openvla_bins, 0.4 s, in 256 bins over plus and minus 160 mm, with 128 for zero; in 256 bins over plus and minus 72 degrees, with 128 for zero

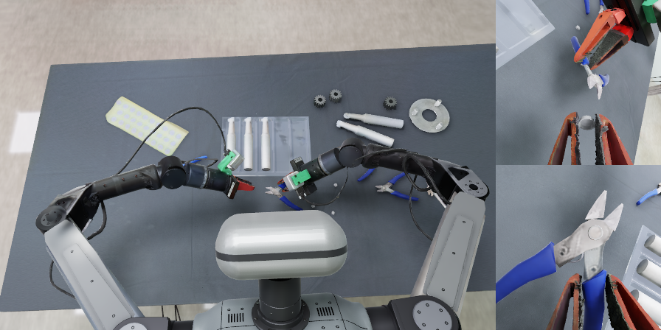R 109 60 1110, -72 41 56, -45 -89 8, 16. L 3 61 1060, 83 18 53, 43 41 -81, 10. Camera 1165, -2 -39 -92

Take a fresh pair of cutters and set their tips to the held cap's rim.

114 128 127 128 128 128 0 128 128 128 128 128 128 0
